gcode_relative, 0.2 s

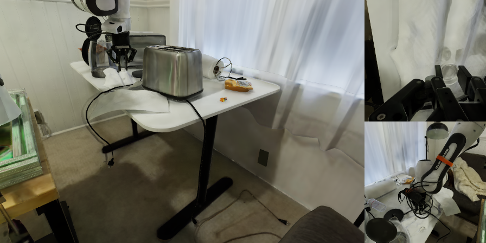R 467 210 80, 3 19 -98, 99 -14 0, 28. Camera 105 -653 279, 58 67 -47, 77 -64 3

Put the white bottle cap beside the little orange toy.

G91 G1 X0.3 Y-0.2 Z0.5 A0.0 B0.0 C0.0 S0.0
